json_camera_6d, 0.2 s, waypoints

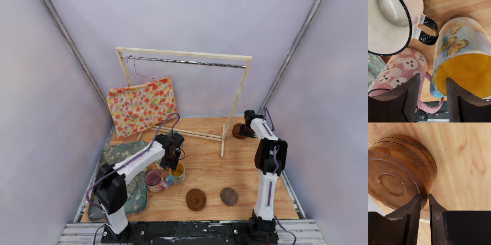R 394 80 997, 26 42 87, -31 89 -33, 12. L -80 246 786, 1 51 86, 96 24 -15, 37. Camera 873, -3 -66 -75
{"right": {"position": [0.394, 0.080, 0.997], "rotation": [0.915, 0.182, -0.359, -0.308, 0.891, -0.333], "gripper": 0.012}, "left": {"position": [-0.080, 0.246, 0.786], "rotation": [0.284, -0.826, 0.487, 0.959, 0.239, -0.153], "gripper": 0.037}}

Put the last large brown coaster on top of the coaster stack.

{"right": {"position": [0.394, 0.080, 0.997], "rotation": [0.915, 0.183, -0.360, -0.309, 0.891, -0.332], "gripper": 0.000}, "left": {"position": [-0.078, 0.252, 0.798], "rotation": [0.283, -0.833, 0.476, 0.959, 0.237, -0.155], "gripper": 0.036}}
